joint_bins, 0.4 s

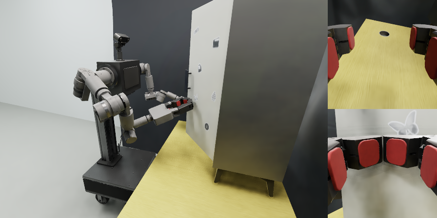R joints -26 62 118 92 -73 -102 -30, 660 -131 405, 81 51 30, 53 -85 -1, 1. L joints -94 -81 149 -108 53 67 -76, 764 249 191, 94 -4 -34, 0 -99 12, 106. Torso joints 578. Base. Head 0 34. Camera 758 -1131 707, -27 90 -34, 96 28 0

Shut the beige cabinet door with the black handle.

146 137 143 135 163 162 121 0 128 128 128 128 128 128 128 255 128 128 128 128 128 128
